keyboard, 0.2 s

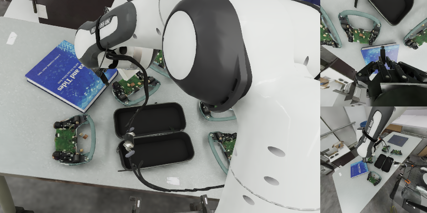R -46 756 619, -22 97 14, -59 -2 -81, 18. Camera 888, 15 82 55, 98 -18 0

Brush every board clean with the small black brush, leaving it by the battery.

> d59 f4 w55 i1 e8 l1 x18
